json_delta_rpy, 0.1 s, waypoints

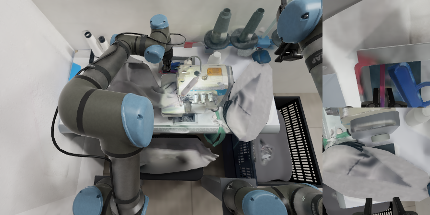R 512 -378 524, 0 0 -100, 99 -16 0, 28. L 657 19 215, -9 -10 -99, 98 -21 -7, 10. Camera 146 7 1041, 32 6 -95, 1 -100 -6

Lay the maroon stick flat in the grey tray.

{"right": {"position": {"x": -0.6, "y": 0.4, "z": -0.1}, "rotation": {"roll": 0.0, "pitch": -0.1, "yaw": 0.0}}, "left": {"position": {"x": 0.0, "y": 0.0, "z": 20.0}, "rotation": {"roll": -0.1, "pitch": 0.0, "yaw": -0.2}, "grip": 0.12}}
